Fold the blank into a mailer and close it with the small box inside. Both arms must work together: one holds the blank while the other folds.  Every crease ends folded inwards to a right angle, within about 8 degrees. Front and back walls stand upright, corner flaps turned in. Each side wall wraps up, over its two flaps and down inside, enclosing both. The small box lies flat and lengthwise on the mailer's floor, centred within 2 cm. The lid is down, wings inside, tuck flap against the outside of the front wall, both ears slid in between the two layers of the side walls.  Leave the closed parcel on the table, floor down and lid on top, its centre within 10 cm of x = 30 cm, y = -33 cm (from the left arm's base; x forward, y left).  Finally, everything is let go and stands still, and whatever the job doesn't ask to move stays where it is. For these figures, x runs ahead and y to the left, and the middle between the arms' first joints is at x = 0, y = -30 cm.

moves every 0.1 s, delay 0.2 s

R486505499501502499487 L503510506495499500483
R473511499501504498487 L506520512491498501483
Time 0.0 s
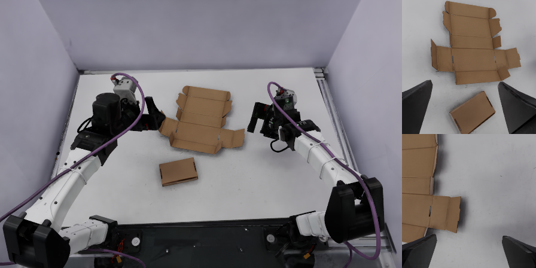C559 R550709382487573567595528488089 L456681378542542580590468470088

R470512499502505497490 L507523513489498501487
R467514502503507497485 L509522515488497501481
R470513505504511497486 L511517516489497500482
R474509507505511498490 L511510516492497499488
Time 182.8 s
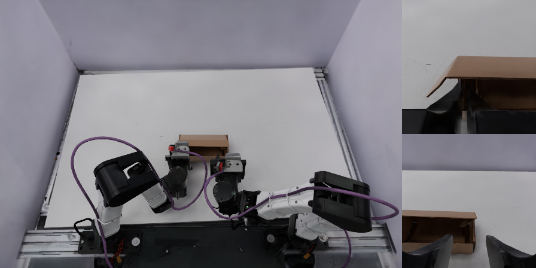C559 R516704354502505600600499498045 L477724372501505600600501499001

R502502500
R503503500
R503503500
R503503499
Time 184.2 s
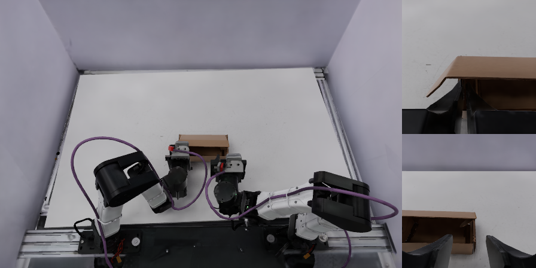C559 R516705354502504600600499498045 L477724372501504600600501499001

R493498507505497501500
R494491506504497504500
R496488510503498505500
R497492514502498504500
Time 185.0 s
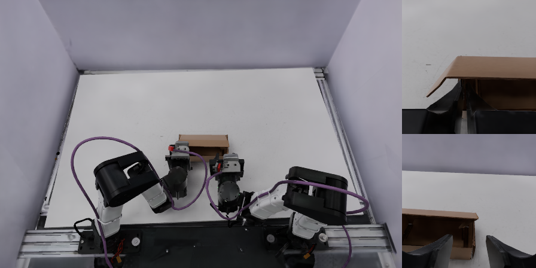C559 R516708358502501600600496498045 L477724372501504600600501499001

R491495515501497502500
R490492510502497503500
R492490507502497504500
R496490506502497504500
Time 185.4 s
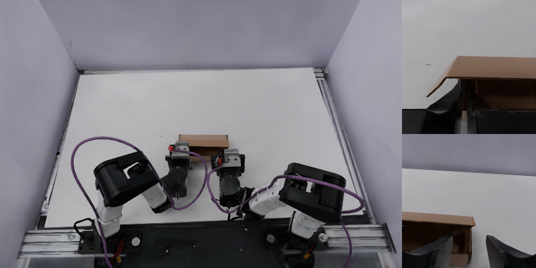C559 R517710362502502600600493498045 L477724372501504600600501499001

R500490506502498503500
R503491505502498503500
R503491504502498503500
R501490503502498503500
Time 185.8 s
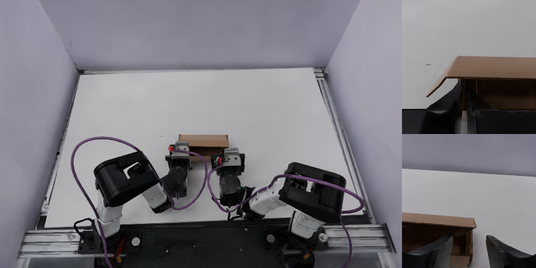C559 R517710363501502600600494499045 L477724372501504600600501499001

R500492502502498504500
R501494501502498503500
R503496500502499503500
R504496500502499503500
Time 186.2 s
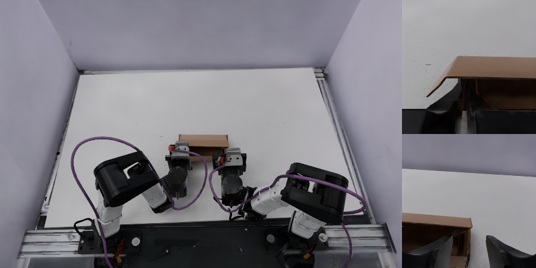C559 R519710362501502600600494499045 L477724372501504600600501499001

R504496500502499503500
R505496499502499503500
R503495500502499503500
R501494501502499503500
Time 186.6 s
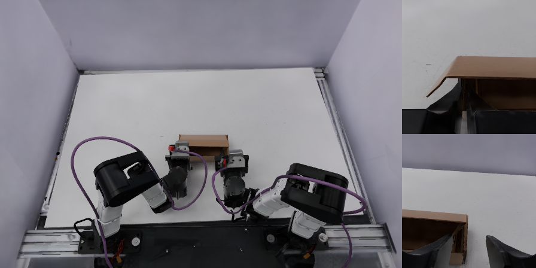C559 R520711362501501600600494499045 L477724372501504600600501499001

R496490503502498503487
R494488504501498502487
R492486505501498502476
R489484505501498501485
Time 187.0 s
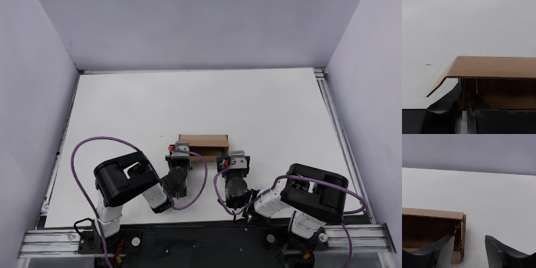C559 R521711361501501600600494499038 L477724372501504600600501499001

R489485506502498502489
R489487506502498502500
R491488505502498502490
R491488505502498503491
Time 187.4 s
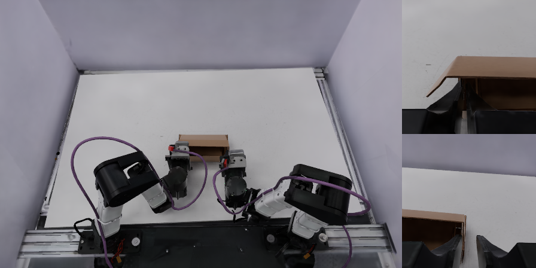C559 R521710361501502600600493500019 L477724372501504600600501499001

R491488505502498503494
R491488505502498503500
R492489504501498503500
R495492503
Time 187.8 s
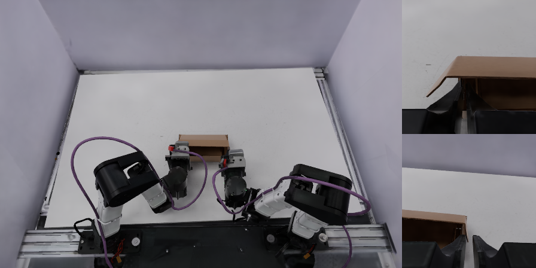C559 R520710362500501600600493500009 L477724372501504600600501499001

R499496502
hold
R500502500500500500491
R500501500500500500491
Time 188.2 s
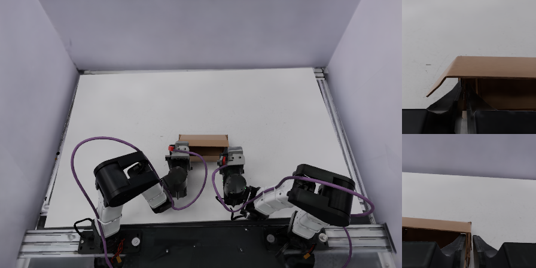C559 R519707363498500600600495502009 L477724372501504600600501499001

hold
hold
hold
hold
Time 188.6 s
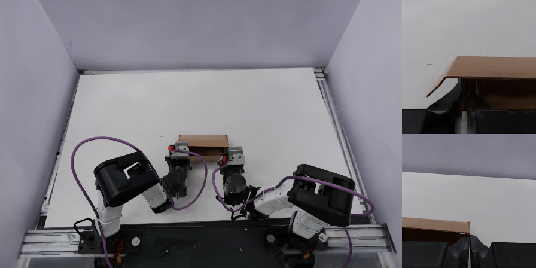C559 R519707363499500600600495501000 L477724372501504600600500499001

hold
hold
R500501499500500501514
R500501499500500501513
R500501499500500500512
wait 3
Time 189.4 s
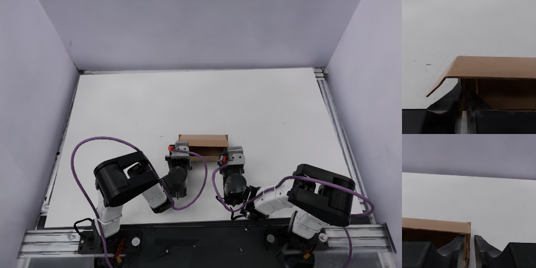C559 R519707363498500600600495502013 L477724372501504600600500499001

R501501500500500500514
R501501500500500500514
R501501500500500500510
hold
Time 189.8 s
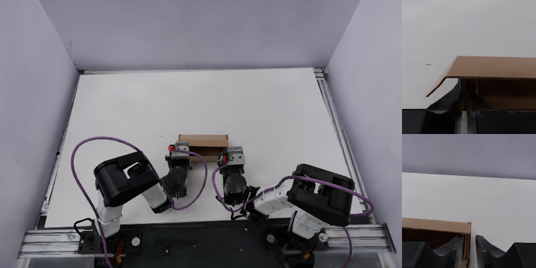C559 R519707363498500600600495502021 L477724372501504600600500499001

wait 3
R501502499
R501502492
R501502484
R502501485
R502499484
R505496486500503501500
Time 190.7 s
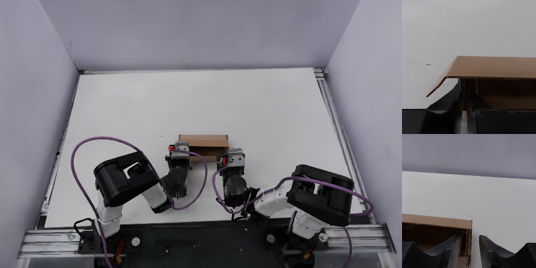C559 R518708361496500600600494504026 L477724372501504600600500499001

R505496485500503501500
R506495488501503502500
R507497490500503500500
R507499491500503500500
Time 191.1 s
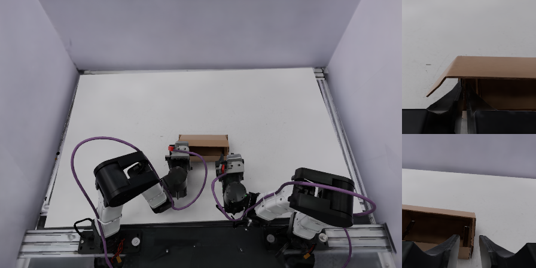C559 R517708356495500600600495505026 L477724372501504600600500499001

R506498489
R506498489
R506497489
R506496492500503501500
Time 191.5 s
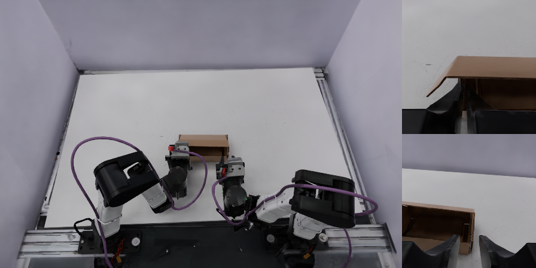C559 R517708354496500600600495504026 L477724372501504600600500499001

R506497494
R506498497
R505499498
R504499498
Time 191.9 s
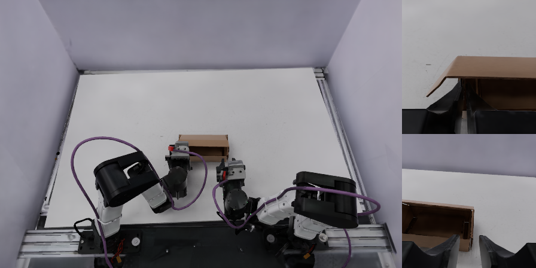C559 R518707352497500600600495503026 L477724372501504600600500499001

R504499498
R504499498
R503500498
R502501499
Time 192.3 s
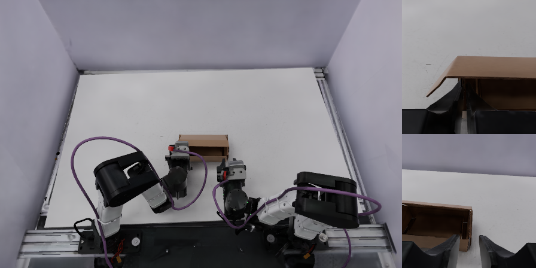C559 R518707352498500600600496502026 L477724372501504600600500499001

hold
hold
hold
hold
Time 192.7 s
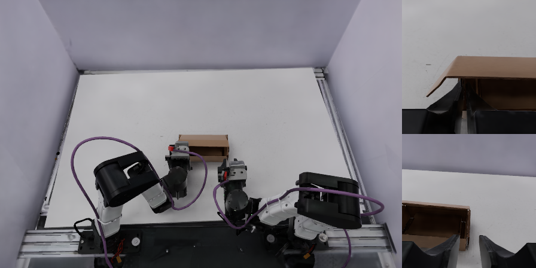C559 R519707351499500600600495501026 L477724372501504600600500499001

L500499500500499500517
L501499500500499500517
L501499500500500500514
hold
L501498491
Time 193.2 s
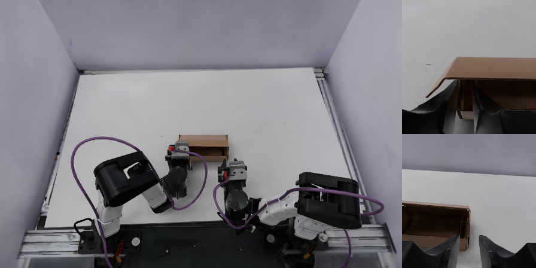C559 R519707351499500600600495501026 L477724372501504600600500499017

L501498482
L499497475
L496495472
L494492474501496498500
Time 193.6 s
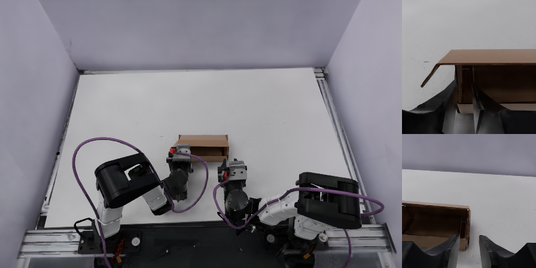C559 R519707351499500600600495501026 L478725369504505600600502496017

L493492474501495498500
L492493474501495498500
L491495474500495498500
L490496483500495499500
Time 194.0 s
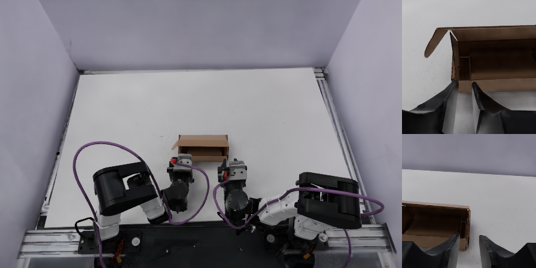C559 R519707351499500600600495501026 L479724360505505600600502495017

L490497492500495499500
L487487499501496501508
L485477500502499503508
L484466500503501504515
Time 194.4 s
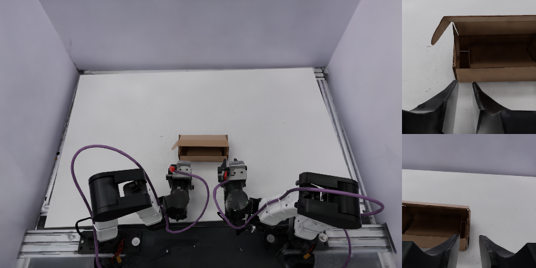C559 R519707351499500600600495501026 L479723354505505600600501495018

L484462501504502506509
L486465501503504509515
L486469501503505512509
L489482502501504512506
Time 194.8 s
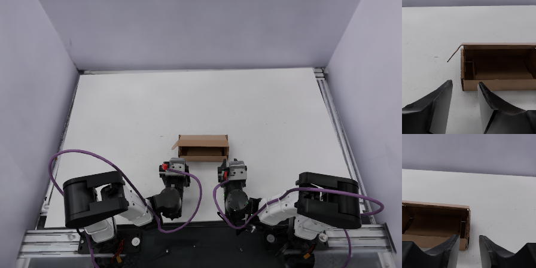C559 R519707351499500600600495501026 L476712353505500600600499495035

L493494502500503511500
L497506502499502511500
L498509502498501509500
L498507502499501506500
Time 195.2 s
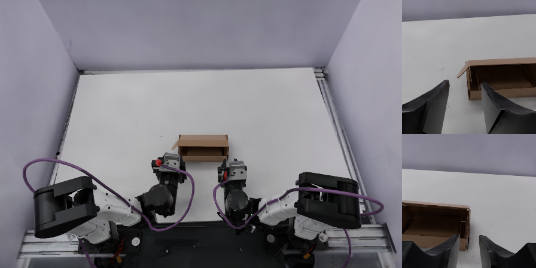C559 R519707351499500600600495501026 L473703353508498600600503492042

L498506502499501505500
L498504501499500504500
L499503501
hold
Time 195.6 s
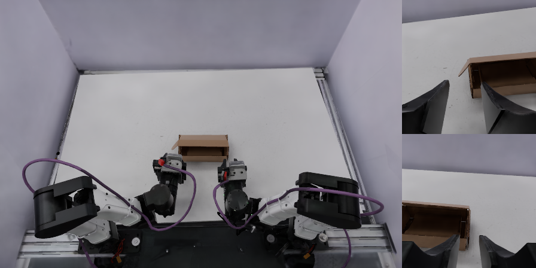C559 R519707351499500600600495501026 L473705354509499600599508491042

hold
hold
hold
hold
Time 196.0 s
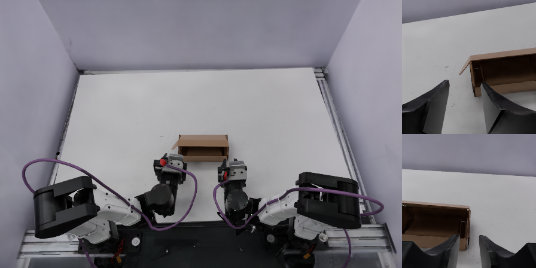C559 R519707351499500600600495501026 L472706354509500600599511491042

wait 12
L499503505
L498507509
L497509512
L500509511501501500500
L502504512
L503502514
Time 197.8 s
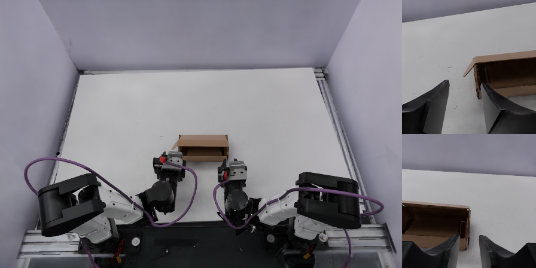C559 R519707351499500600600495501026 L471708357506501600599512494042

L503499515
L506497516501503498500
L507498510501503499500
L507499505501503499500
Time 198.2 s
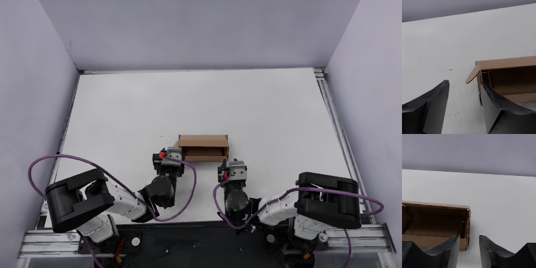C559 R519707351499500600600495501026 L470709361505500600599511495042

L507501500500503499494
L507501499500502498494
L508500499500501497490
L508501499500500497493
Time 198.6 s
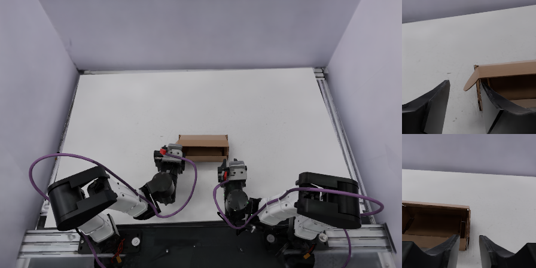C559 R519707351499500600600495501026 L471709363506500600599511494039

L509501499500499496483
L510500498500499495487
R500500506 L508499498500499496492
R500500512500501501500 L504500497500499496500
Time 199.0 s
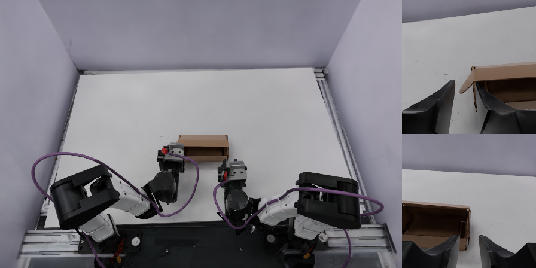C559 R519707351499500600600495501026 L473709364505500600599509495022

R499501517 L501501497500499498491
R498499520500501502500 L501503497500499499491
R494497520501500504500 L501502497500500499494
R491494521501499506500 L502502497
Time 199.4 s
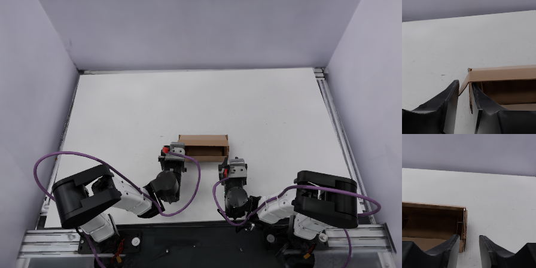C559 R521709354501501600600493499026 L474708364505499600600507495012

R489493522502499507500 L502500497500500499492
R489491522502499507500 L501500498500500499492
R489490516502499507500
R489489510502498507500
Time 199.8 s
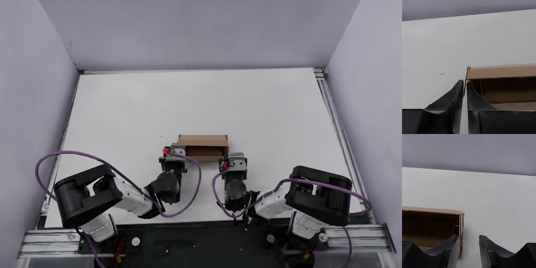C559 R522710360503501600600493497026 L474709364505500600600506495002

R490489506502498506483 L499500500500500500513
R491490505502499506483 L499500500500500500513
R492490505502499505487 L499500500500500500512
R493489505502500505500
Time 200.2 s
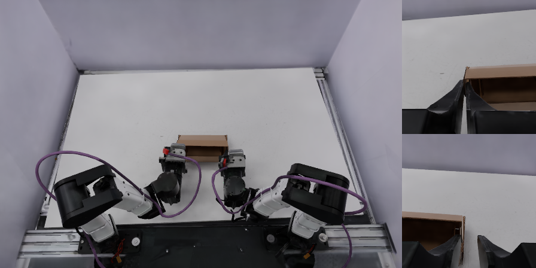C559 R521710362502501600600494498016 L474708364505500600600506495007

R494491504501500505500
R496494502501500503500
R499497501
R500499500
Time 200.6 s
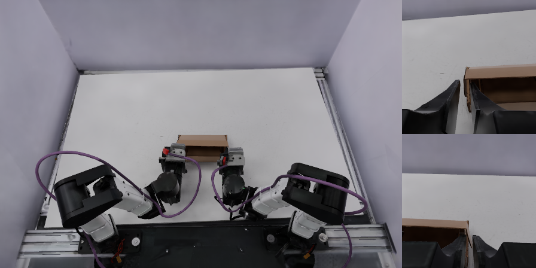C559 R519708363502500600600498498008 L474708364505500600600506495013

L499500500500500500514
L499500500500500500514
L499501500500500500510
hold
